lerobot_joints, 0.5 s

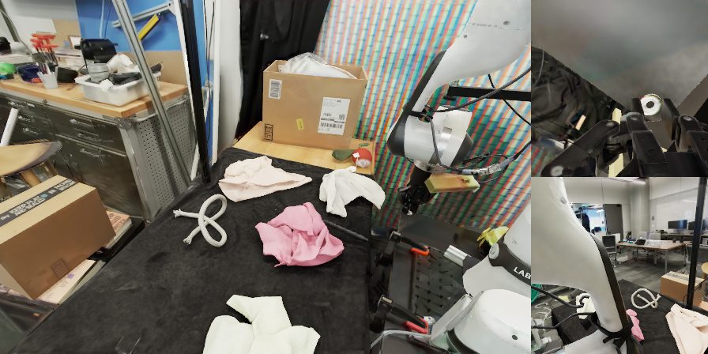R joints -42 17 -1 -161 49 178 -42, 191 -266 -15, 1 0 -100, 76 65 1, 20. Camera 292 545 540, 40 -72 -56, -86 -51 4
{"j1.pos": -41.6, "j2.pos": 17.4, "j3.pos": -1.3, "j4.pos": -160.9, "j5.pos": 49.0, "j6.pos": 178.2, "j7.pos": -41.8, "grip.pos": 24}

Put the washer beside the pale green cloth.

{"j1.pos": -38.0, "j2.pos": 16.9, "j3.pos": -5.0, "j4.pos": -161.4, "j5.pos": 47.5, "j6.pos": 177.1, "j7.pos": -39.9, "grip.pos": 24}
